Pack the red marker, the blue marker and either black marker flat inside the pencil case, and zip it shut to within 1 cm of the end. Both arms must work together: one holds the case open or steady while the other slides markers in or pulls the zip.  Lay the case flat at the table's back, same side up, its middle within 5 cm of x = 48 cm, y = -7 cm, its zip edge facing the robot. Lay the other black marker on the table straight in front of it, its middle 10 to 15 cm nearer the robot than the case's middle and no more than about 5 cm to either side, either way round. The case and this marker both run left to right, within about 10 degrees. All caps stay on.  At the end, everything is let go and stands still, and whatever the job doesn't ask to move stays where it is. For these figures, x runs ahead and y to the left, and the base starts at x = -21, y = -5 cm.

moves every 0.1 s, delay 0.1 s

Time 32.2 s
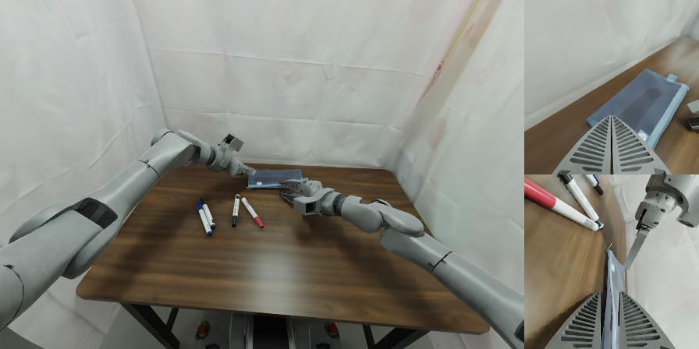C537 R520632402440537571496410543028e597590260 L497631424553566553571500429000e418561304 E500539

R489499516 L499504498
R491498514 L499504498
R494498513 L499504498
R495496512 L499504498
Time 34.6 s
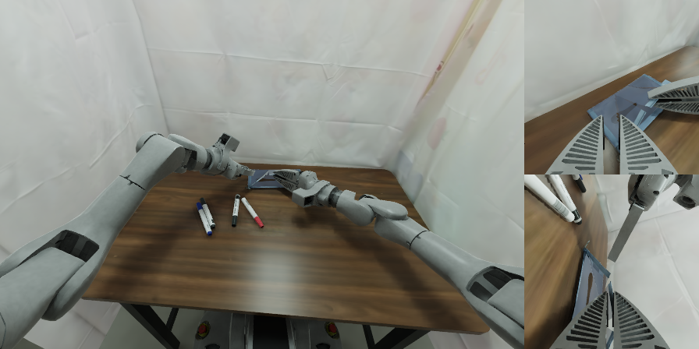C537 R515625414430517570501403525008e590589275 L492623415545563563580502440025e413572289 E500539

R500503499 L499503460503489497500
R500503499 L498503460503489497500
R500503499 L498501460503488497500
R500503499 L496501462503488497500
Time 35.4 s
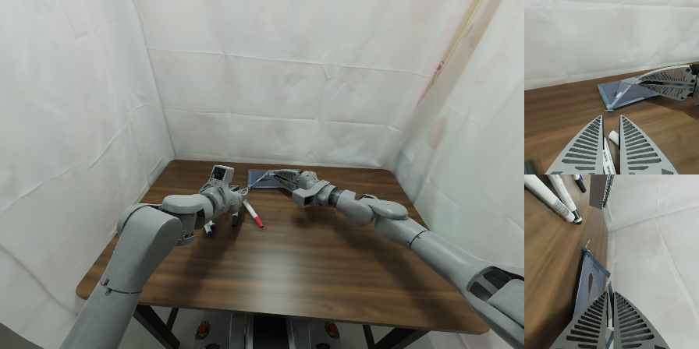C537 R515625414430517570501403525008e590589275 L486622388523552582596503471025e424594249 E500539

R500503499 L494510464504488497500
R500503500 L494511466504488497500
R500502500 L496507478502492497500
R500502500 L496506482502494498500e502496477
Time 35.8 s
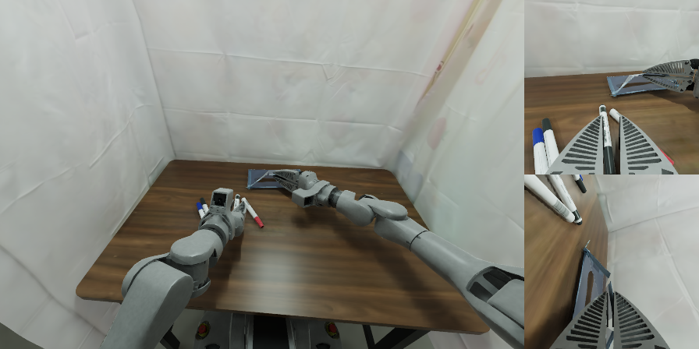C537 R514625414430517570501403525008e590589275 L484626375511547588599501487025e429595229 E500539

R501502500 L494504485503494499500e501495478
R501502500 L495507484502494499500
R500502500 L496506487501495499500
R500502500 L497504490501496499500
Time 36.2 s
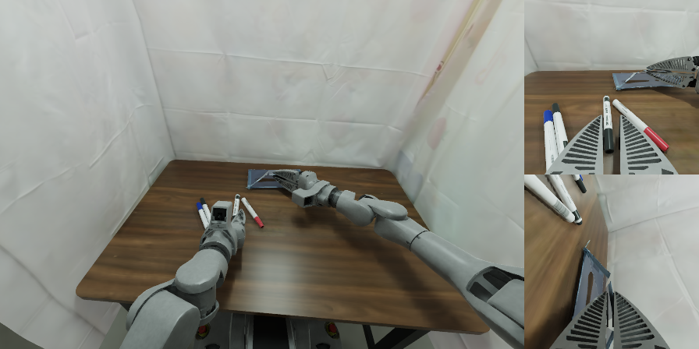C537 R514625414430517570501403525008e590589275 L483628369504545589600500495025e431593220 E500539

R500502500 L496502493501496499500
R500502500 L497502494501497499500
R501502500 L498501495
R501502500 L498501496501498500500
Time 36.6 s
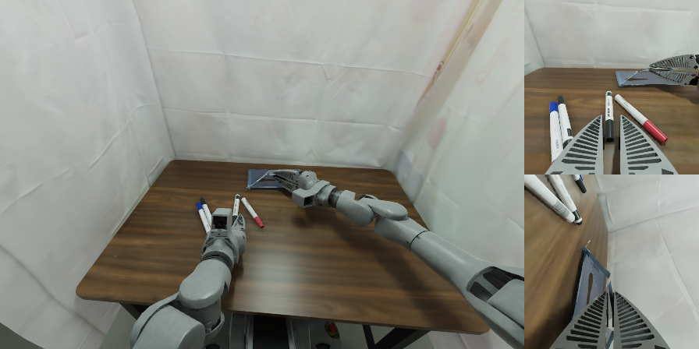C537 R514625414430517570501403525008e590589275 L482630366501544590600499499025e432592216 E500539

R500502500 L497501496502497500500
R500502500 L497501496502497499500
R501502500 L498500497
R501502500
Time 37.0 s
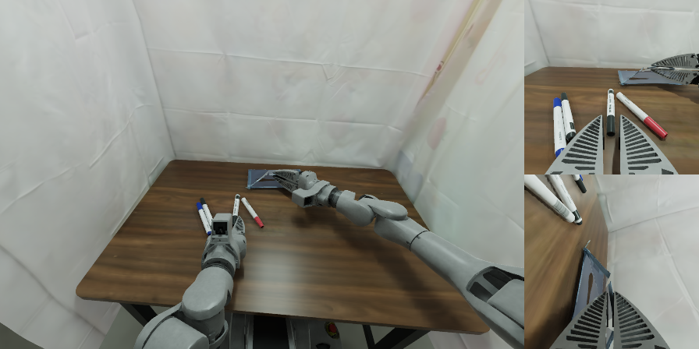C537 R514625414430517570501403525008e590589275 L481631364499542591600499502025e432592214 E500539

R500502500 L499498501
R500502500 L499498502
R501502500 L499498502
R501502500 L499498501
R500502500
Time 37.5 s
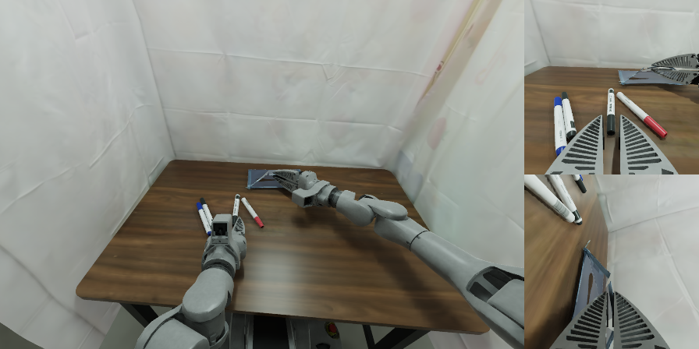C537 R514625414430517570501403525008e590589275 L481630363499542591600499502025e433592214 E500539

R500502500
R501502500
R501502500
R500502500
R500502500
R501502500
R501502500
R500502500 L500507505
R500502500 L500514510
R501502500 L500514512
R501502500 L501509511
R500502500 L502505510
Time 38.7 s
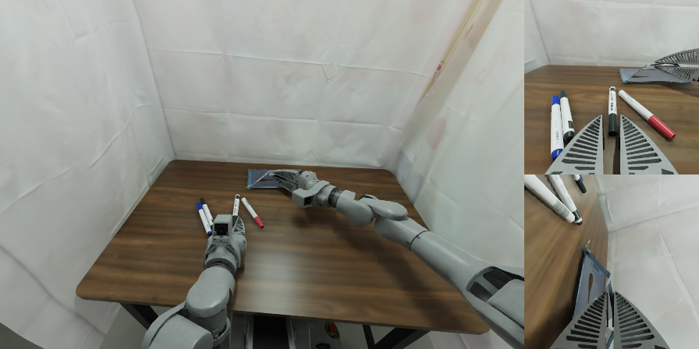C537 R514625414430517570501403525008e590589275 L480634367498542591600499503025e433593216 E500539

R500502500 L502504510
R501502500 L502502506499501499482
R501502500 L502502503499501500482
R501502500 L502501501500500500493
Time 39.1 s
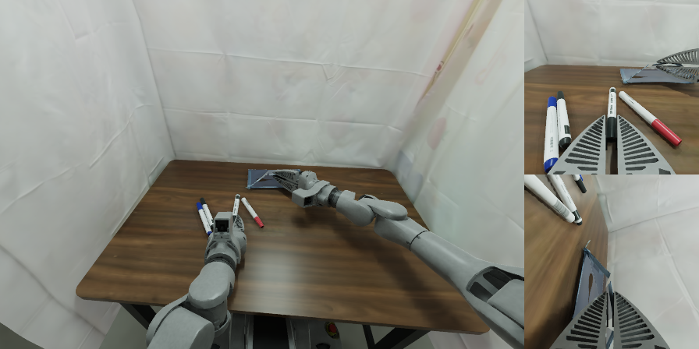C537 R514625414430517570501403525008e590589275 L480635370498542591600499503015e434594219 E500539

R500502500 L502502501500500500494
R500502500 L502488501500501500494
R501502500 L503475501499502500490
R501502500 L509479501500509500490
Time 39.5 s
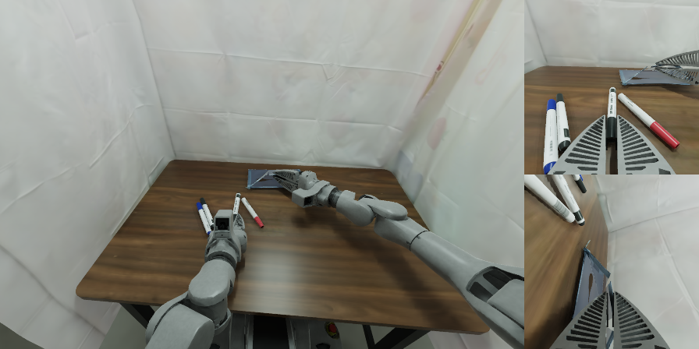C537 R514625414430517570501403525008e590589275 L481632370499542591600499502015e433594219 E500539

R501502500 L515490502500515499490
R500502500 L518498501500518500490
R500502500 L520499502500520501490
R501502500 L519500502500519501490
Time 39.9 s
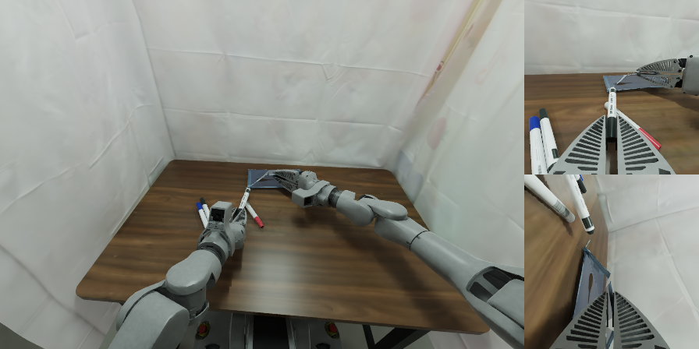C537 R514625414430517570501403525008e590589275 L487628370518542589598498481015e424591222 E500539

R501502500 L515500502500515501490
R501502500 L512502501500512501490
R501502500 L507501501500507500490
R501502500 L505501501500506500490
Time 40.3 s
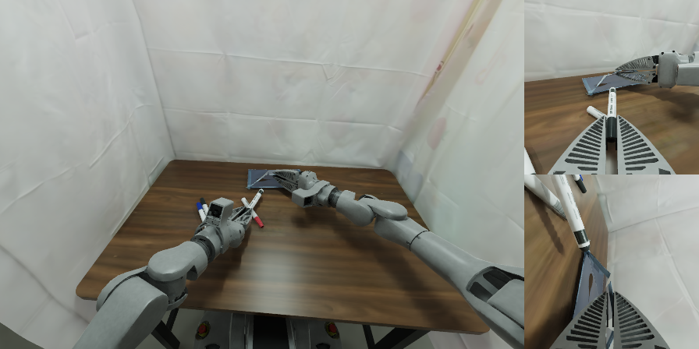C537 R514625414430517570501403525008e590589275 L493628370534542584593499463015e415588227 E500539

R500502500 L507501501500507500490
R500502500 L506500501500507500490
R501502500 L506500501500506500490
R501502500 L506500501500506500490
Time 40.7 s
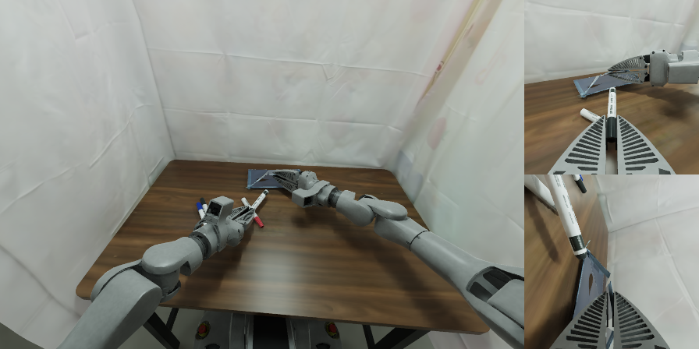C537 R514625414430517570501403525008e590589275 L495628370542542581589499454015e411587230 E500539

R501502500 L506500502500506500490
R501502500 L504500502500504500490
R501502500
R501502500
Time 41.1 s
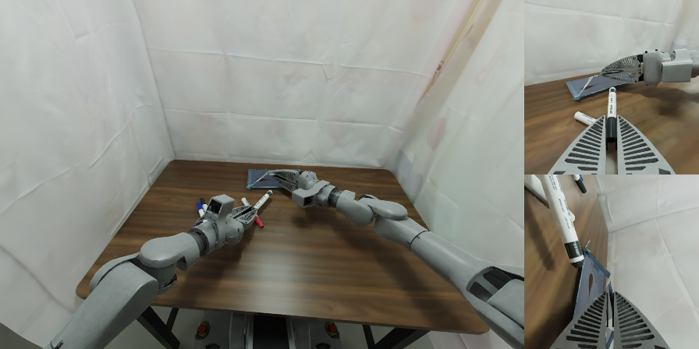C537 R514625414430517570501403525008e590589275 L497628370546542578586500449015e409586233 E500539

R501502500
R501502500
R501502500
R501502500
R501502500
R501502500
R501502500
R501502500
R501502500
R501502500
R501502500
R501502500 L506502513499500500490
R501502500 L512504527498501501490
R501502500 L510502521
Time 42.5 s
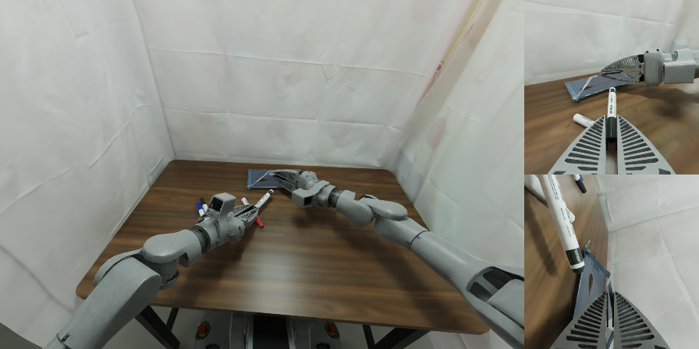C537 R514625414430517570501403525008e590589275 L499629373547543577586499448015e410587237 E500539

R501502500 L509501523499501501490
R501502500 L515506527498502501490
R501502500 L510502521
R501502500 L509500522500503500490
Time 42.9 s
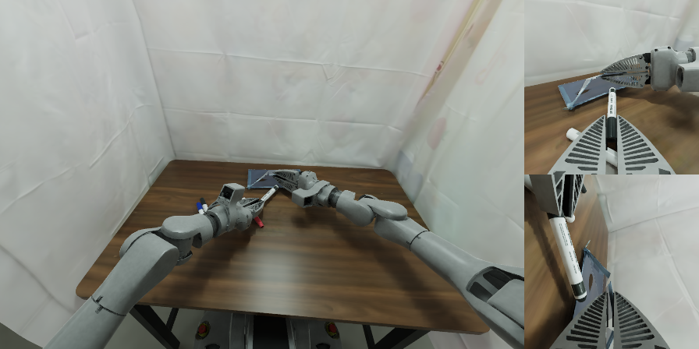C537 R514625414430517570501403525008e590589275 L503630383548545575585499447015e413589249 E500539

R501502500 L514505526499505500490
R501502500 L515503532500506500490
R501502500 L516501533501506500490
R501502500 L515500533501505500490
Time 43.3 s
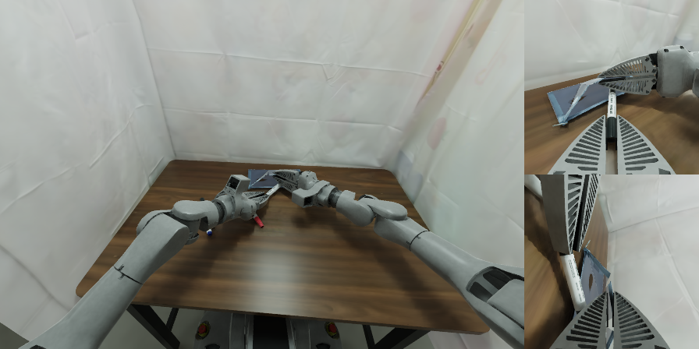C537 R514625414430517570501403525008e590589275 L509632392553546571581498441015e415588261 E500539

R501502500 L515499532501504500490
R501502500 L514499529501503500490
R501502500 L514499527501503500490
R501502500 L513500521
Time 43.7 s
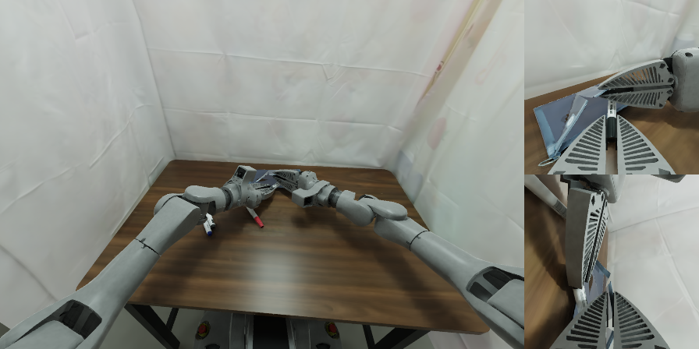C537 R514625414430517570501403525008e590589275 L514633403557546568577498436015e418586274 E500539

R501502500 L512500516
R501502500 L508501507501501501514
R501502500 L503500503501500501512
R501502500 L492497489500500500510
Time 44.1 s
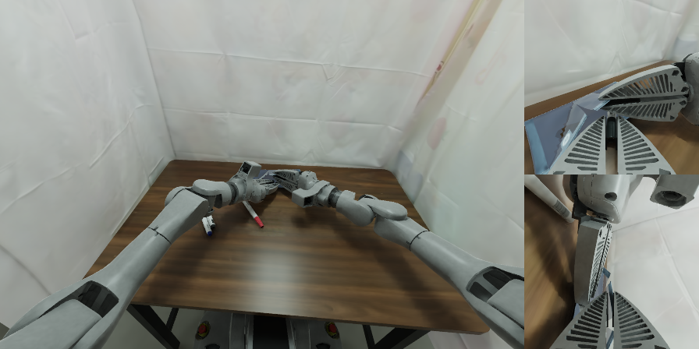C537 R514625414430517570501403525008e590589275 L518633409558545568576499435020e421585279 E500539

R501502500 L482493478
R501502500 L482497478500499501500
R501502500 L487502472500494501515e496512465
R501502500 L487501466500489500515
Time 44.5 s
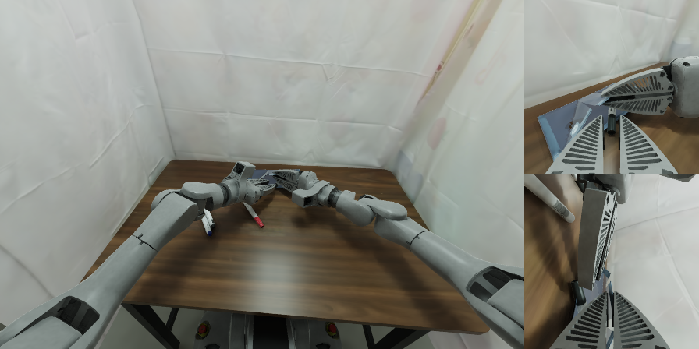C537 R514625414430517570501403525008e590589275 L512629403557544570577500437028e417586272 E500539

R501502500 L495505471499493499508
R501502500 L496505470500491499500
R501502500 L492501468502485500500
R501502500 L498504471500489499500
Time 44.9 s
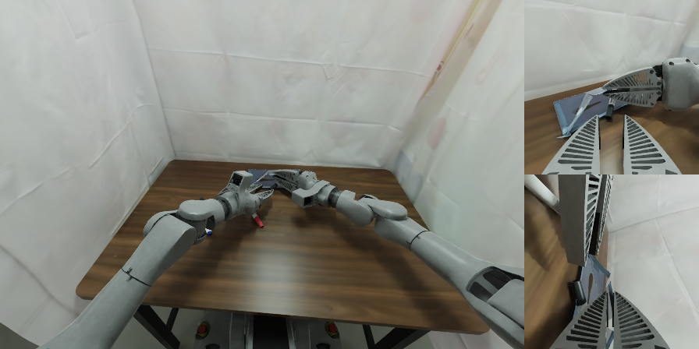C537 R514625414430517570501403525008e590589275 L508627393546541578586501449039e419591257 E500539

R501502500 L499505469499490499500
R501502500 L493502466501485499500
R501502500 L498503470500489499500
R501502500 L497505472500490499500
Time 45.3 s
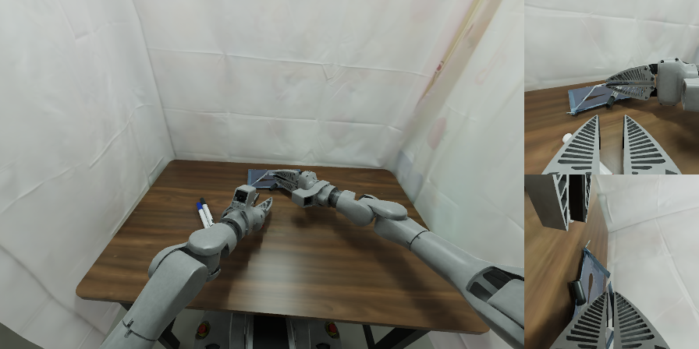C537 R514625414430517570501403525008e590589275 L507627382533540586593500464039e425595241 E500539

R501502500 L494504474502488499500
R501502500 L497506472501489498500
R501502500 L497505483500494499500
R501502500 L498504486500495500500
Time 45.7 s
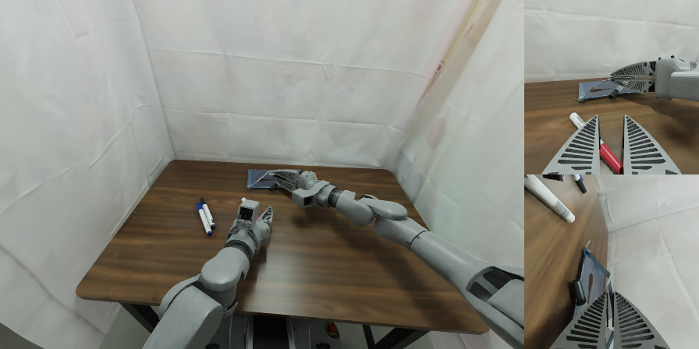C537 R514625414430517570501403525008e590589275 L505628373521537590597499477039e431596229 E500539

R501502500 L497503487501494500500e513499482
R501502500 L498504486500494499500
R501502500 L498505487499495499500
R501502500 L498504489500496500500
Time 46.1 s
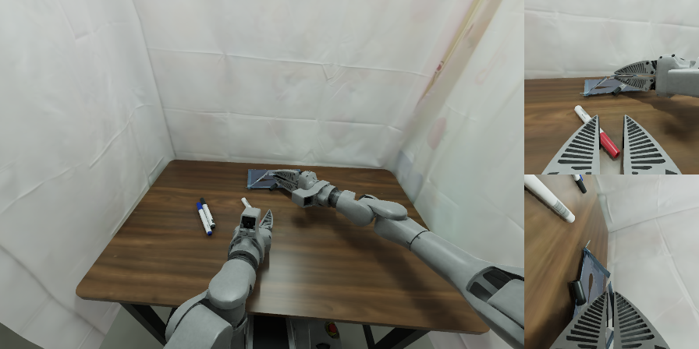C537 R514625414430517570501403525008e590589275 L504629369515536592599499484039e435595223 E500539

R501502500 L498504491500496500500
R501502500 L498504492500497500500
R501502500 L498503493500497500500
R501502500 L498503493500497501500
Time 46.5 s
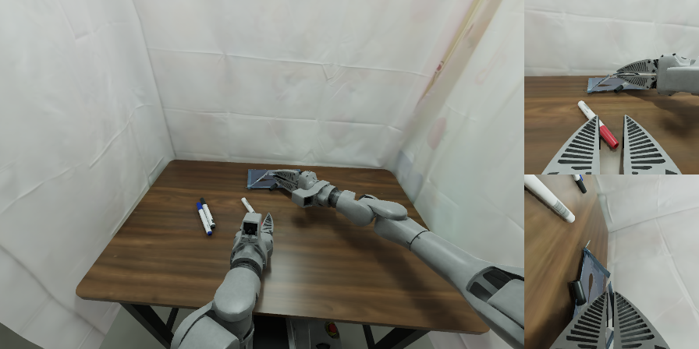C537 R514625414430517570501403525008e590589275 L503629367511536593599498489039e436595221 E500539

R501502500 L499503493
R501502500 L499502495
R501502500 L500502497
R501502500 L500501498
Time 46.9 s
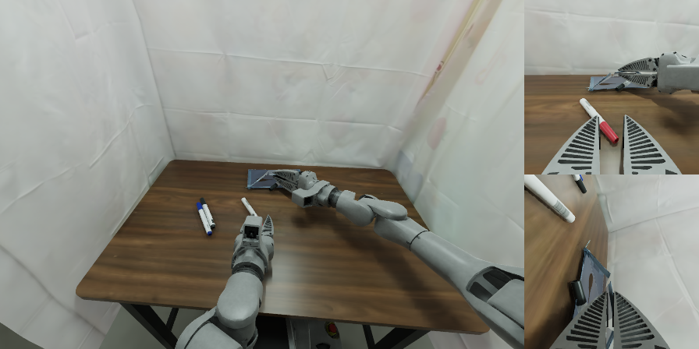C537 R514625414430517570501403525008e590589275 L503630365509536593600499491039e437595219 E500539

R501502500 L499501498
R501502500
R501502500
R501502500
R501502500
R501502500
R501502500
R501502500
R501502500
R501502500
R501502500 L500510500
R501502500 L500520501
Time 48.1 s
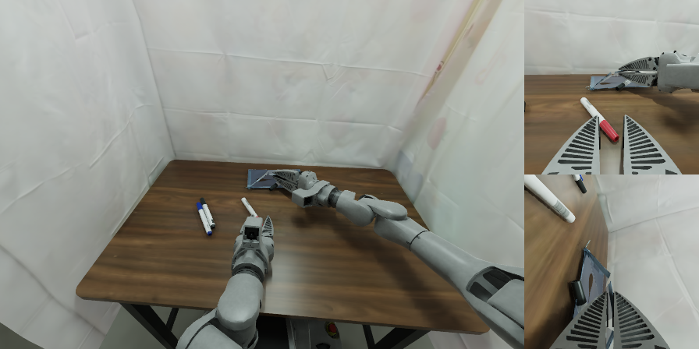C537 R514625414430517570501403525008e590589275 L503631364509536593600499491039e437594219 E500539

R501502500 L490517499500498500500
R501502500 L480507499500496500500
R501502500 L477504496499495499500
R501502500 L480503495499496499500
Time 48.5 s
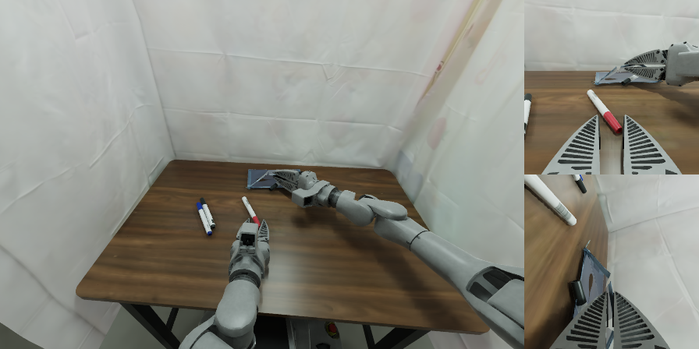C537 R514625414430517570501403525008e590589275 L498635364505536593600499495039e437594218 E500539

R501502500 L483502496500497500500
R501502500 L490502497
R501502500 L492501498500498500500
R501502500 L490501499
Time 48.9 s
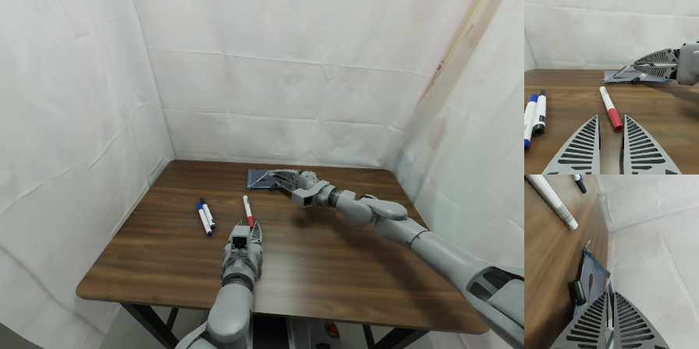C537 R514625414430517570501403525008e590589275 L493635363502536593600499498039e435593215 E500539

R501502500 L490501499500498500500
R501502500 L493501499
R501502500 L493501499499498499500
R501502500 L492501499
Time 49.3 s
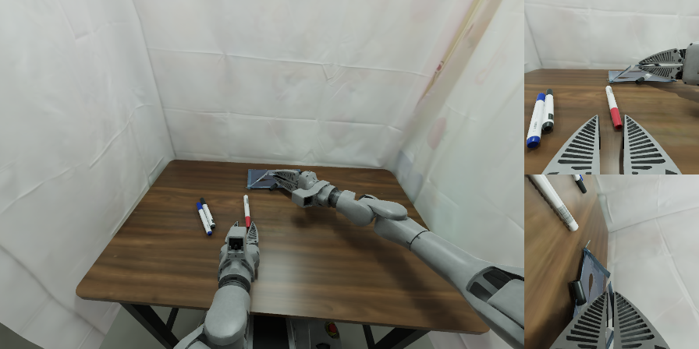C537 R514625414430517570501403525008e590589275 L490635362500535594600499500039e435592214 E500539

R501502500 L493502499
R501502500 L494503499499499500500
R501502500 L497503499
R501502500 L498503499
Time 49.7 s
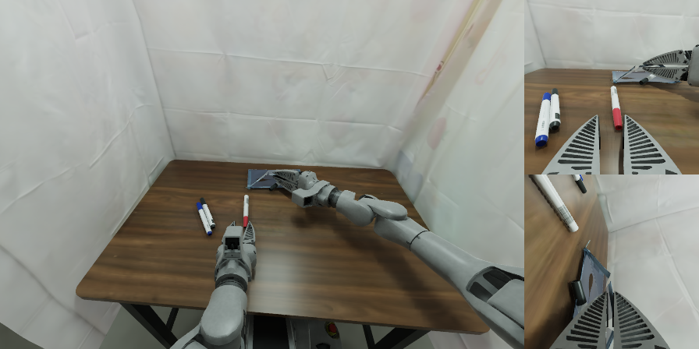C537 R514625414430517570501403525008e590589275 L488635362499536593600499502039e435592213 E500539

R501502500 L499502500
R501502500 L499502500
R501502500 L499502500
R501502500
R501502500
R501502500
R501502500
R501502500
R501502500
R501502500
R501502500
R501502500 L504498504498499500500
R501502500 L508497509495498500500
R501502500 L510497511495499500487
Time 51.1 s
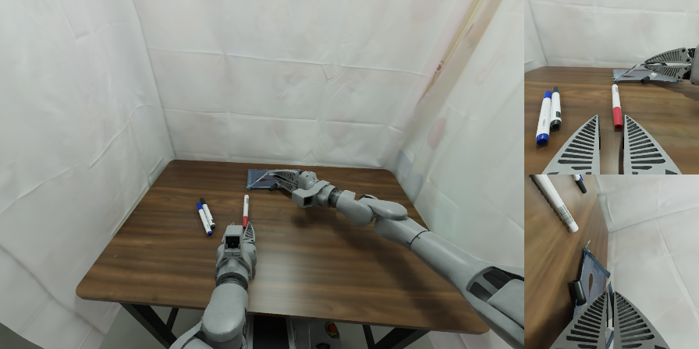C537 R514625414430517570501403525008e590589275 L488636363497538592600499504039e436592214 E500539

R501502500 L508497511497500500487
R501502500 L504499510499500500494
R501502500 L503500510
R501502500 L502501507500500499483
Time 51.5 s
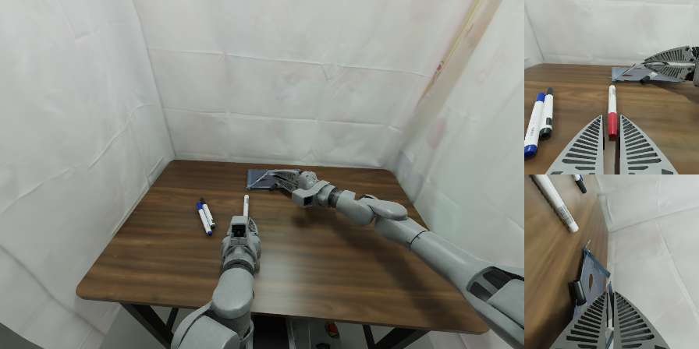C537 R514625414430517570501403525008e590589275 L490635366496542591600499504025e441595218 E500539

R501502500 L501500504500500499483
R501502500 L501499502500500500493
R501502500 L502500501500501500494
R501502500 L502486501500502500494
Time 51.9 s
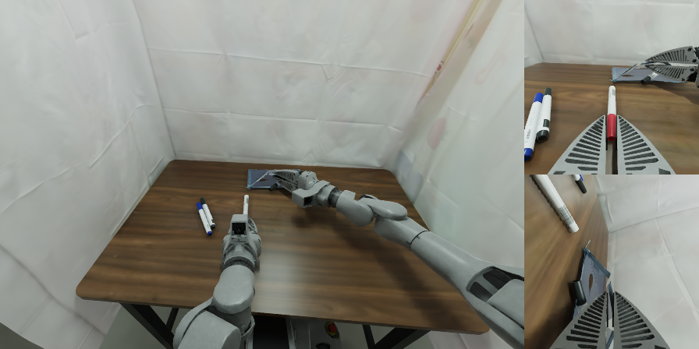C537 R514625414430517570501403525008e590589275 L490636368496542591600499505015e441595219 E500539

R501502500 L502473501
R501502500 L506478503500509500490
R501502500 L511490505500516500490
R501502500 L511497505501519501490
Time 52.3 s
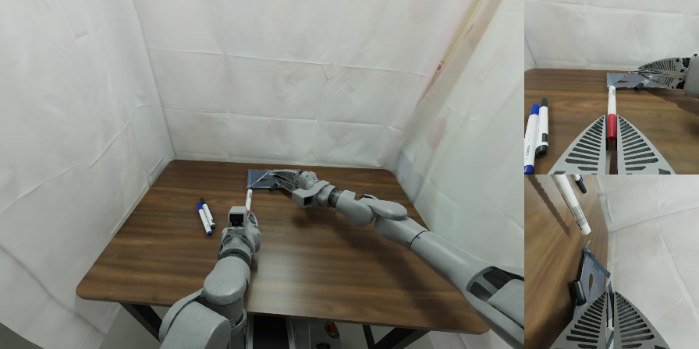C537 R514625414430517570501403525008e590589275 L492629368505543590600498496015e437595220 E500539

R501502500 L513499505501520501490
R501502500 L511500504501518501490
R501502500 L509499504500516501490
R501502500 L508500503500513500490
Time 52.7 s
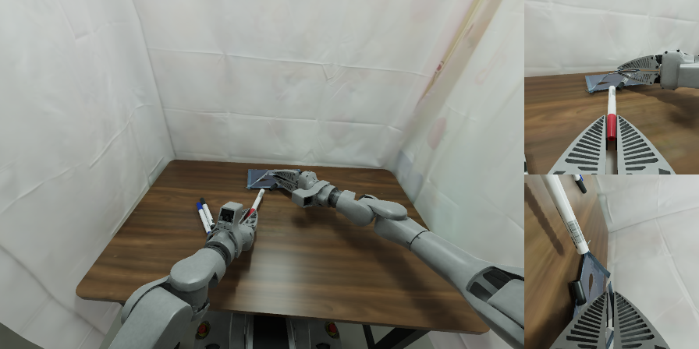C537 R514625414430517570501403525008e590589275 L496629369528542586595498470015e423592225 E500539

R501502500 L504500503501507501490
R501502500 L504500502501506500490
R501502500 L506499502500509500490
R501502500 L505499503500510500490
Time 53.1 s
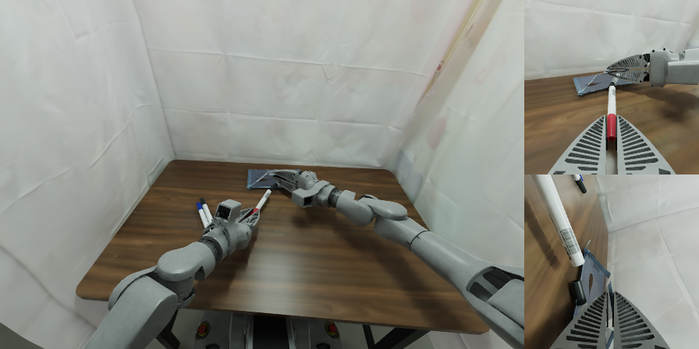C537 R514625414430517570501403525008e590589275 L499629370538542582591498459015e417590229 E500539

R501502500 L506500503500509501490
R501502500 L504500503501506501490
R501502500 L501499503501503500490
R501502500 L501499501
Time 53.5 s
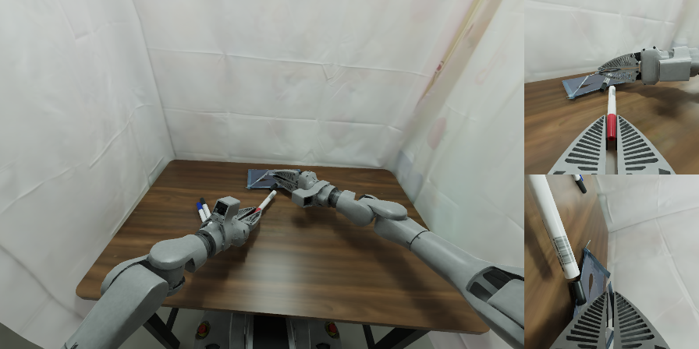C537 R514625414430517570501403525008e590589275 L500630370546543578586499450015e412588233 E500539

R501502500
R501502500 L501498500
R501502500 L501498500
R501502500
R501502500
R501502500
R501502500
R501502500
R501502500
R501502500
R501502500
R501502500 L507504513
R501502500 L513507525499501500490
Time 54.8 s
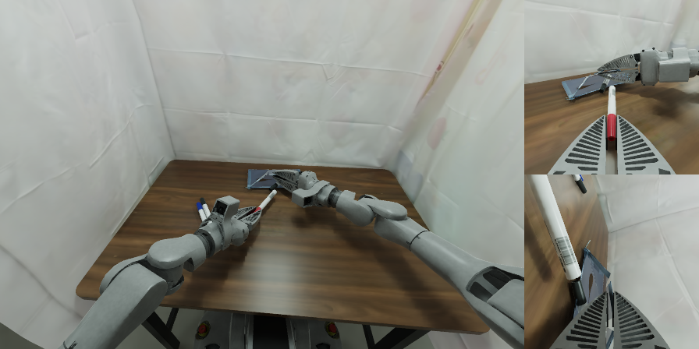C537 R514625414430517570501403525008e590589275 L501629371547542578586499449015e412588235 E500539

R501502500 L514507532499502501490
R501502500 L514505534499503501490
R501502500 L514504533499505501490
R501502500 L514502533500506501490
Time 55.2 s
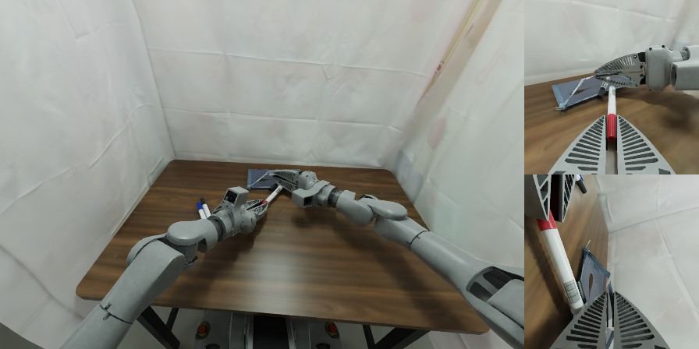C537 R514625414430517570501403525008e590589275 L507632382550543575584498445015e415590248 E500539

R501502500 L513501532500506501490
R501502500 L514499532500507501490
R501502500 L514499531500506501490
R501502500 L514499530500505500490
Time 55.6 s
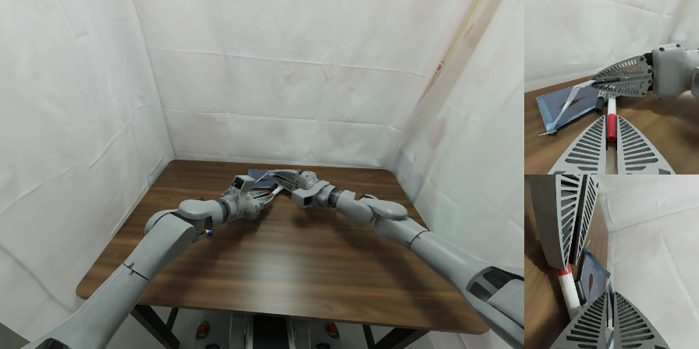C537 R514625414430517570501403525008e590589275 L513633394556545570578499438015e417589263 E500539

R501502500 L514499526500504500490
R501502500 L513499524
R501502500 L512500519
R501502500 L511501515500501500490
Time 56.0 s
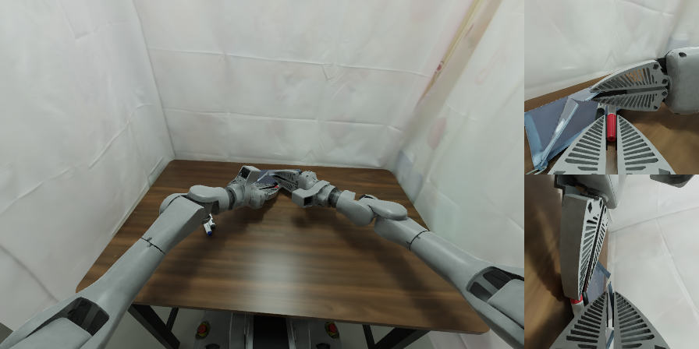C537 R514625414430517570501403525008e590589275 L518634403559545567575498434015e420586275 E500539

R501502500 L507501508500501500514
L503500503501500501512
L491497490501500501510
L481494479
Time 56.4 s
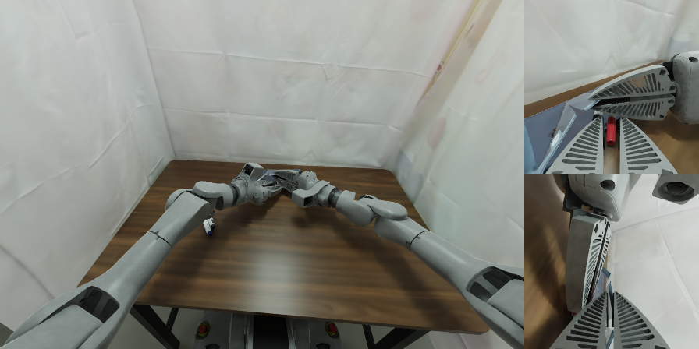C537 R514625414430517570501403525008e590589275 L520633405560545567575499434024e422586277 E500539

L479496477499499500500
L479503474499494500507
L475504472500490500507
L479506473499491500500
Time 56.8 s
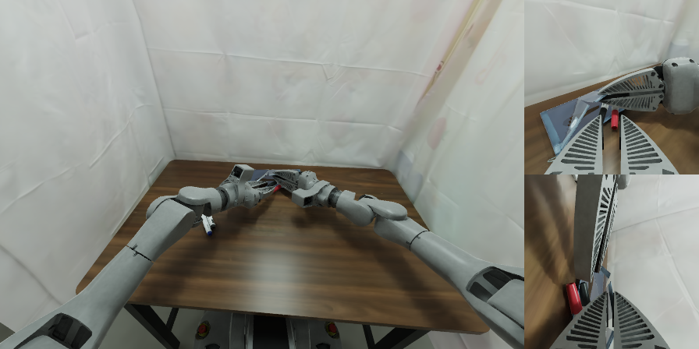C537 R514625414430517570501403525008e590589275 L511628398556543571578500438029e417588266 E500539

L478507473499489500500
L474506473500486500500e510512451
L479507473499488500500e512510456
L479507473499487500500
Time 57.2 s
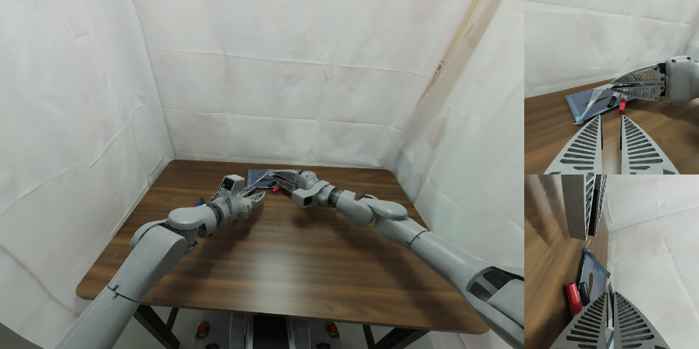C537 R514625414430517570501403525008e590589275 L501627390544541580587500452031e417591249 E500539

L474505473500485500500
L477505475500488499500
L476504476500488499500
L472502475500485500500
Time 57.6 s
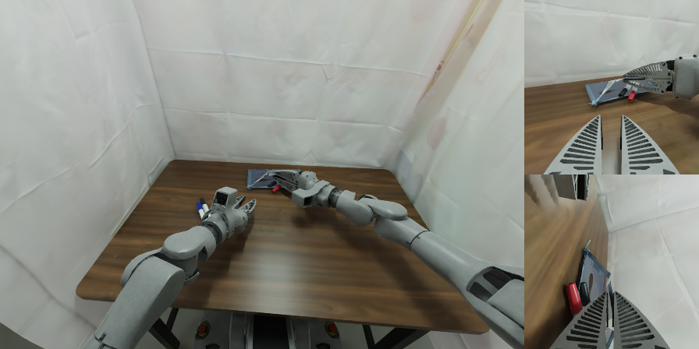C537 R514625414430517570501403525008e590589275 L492627381529540587595500468031e422593233 E500539

L477503476500487500500
L479505474500487499500
L474505473501486500500
L478505475500488500500
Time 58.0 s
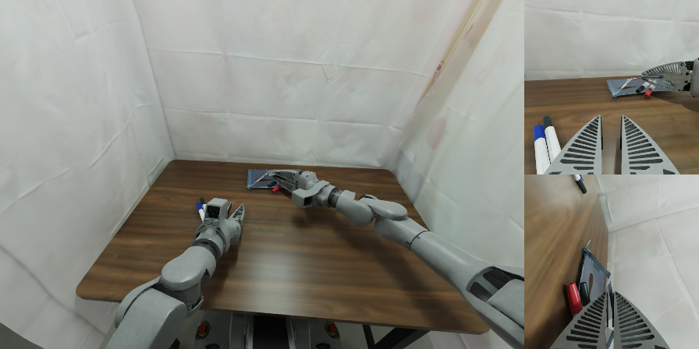C537 R514625414430517570501403525008e590589275 L481627373512538592599500487031e427592220 E500539

L478507475500487499500
L476507476501486499500
L478509476500488499500
L487508485499493500500
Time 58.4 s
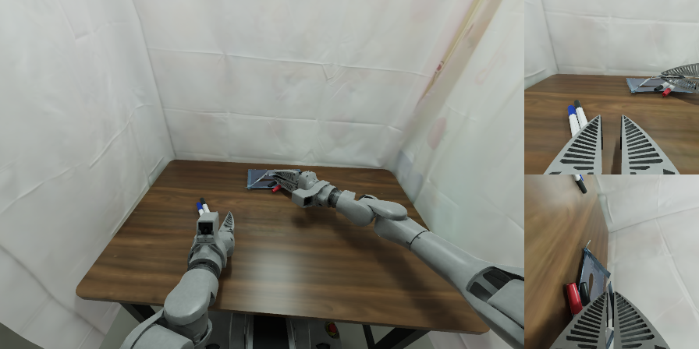C537 R514625414430517570501403525008e590589275 L472627365496536593600499505031e432589209 E500539

L490506487499494500500
L488505487500493500500
L489506487500494500500
L491506489500495501500
